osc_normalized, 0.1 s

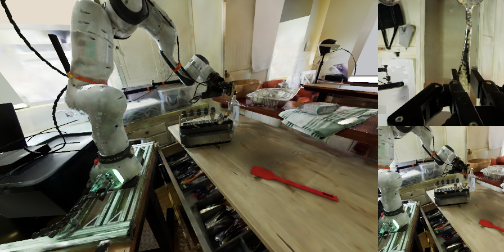R 534 102 326, 20 -94 -28, 98 22 -2, 18. Camera 291 -451 451, 5 90 -43, 99 -11 -11

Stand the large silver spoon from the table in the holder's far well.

[0.000, 0.000, 0.000, 0.003, -0.001, -0.004, 0.99]
